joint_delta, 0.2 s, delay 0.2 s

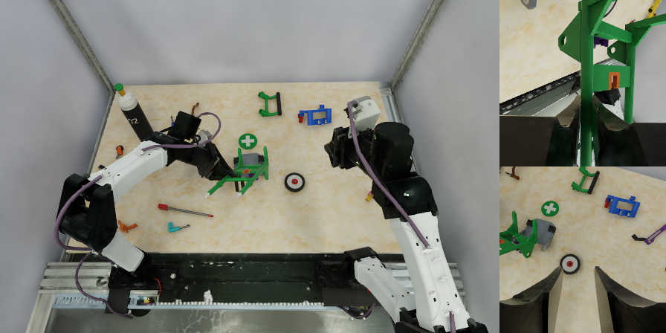R joints 12 47 64 -40 -10 -3, 262 -229 313, 85 35 -40, 37 -93 -4, 35. L joints -25 92 65 -35 38 -60, 264 41 149, 7 -72 -69, 40 -61 68, 12. Camera -158 -46 946, 49 4 -87, 1 -100 -4

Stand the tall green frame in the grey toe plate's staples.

R637576565508538434499 L530565598369485412488
